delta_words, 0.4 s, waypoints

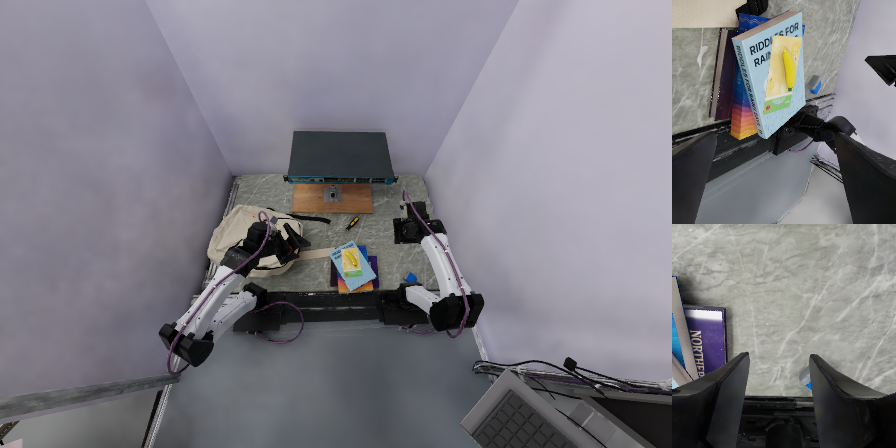R 297 803 408, -1 89 45, 100 -2 6, 44. L -115 759 340, 64 59 49, 56 -80 22, 87. Camera 975, 2 86 51, 100 -3 0

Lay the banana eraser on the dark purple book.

R left 4 up 18 away 4 tipaway 3 ccw 1 tipleft 1 open 1 L down 1 near 1 tipaway 0
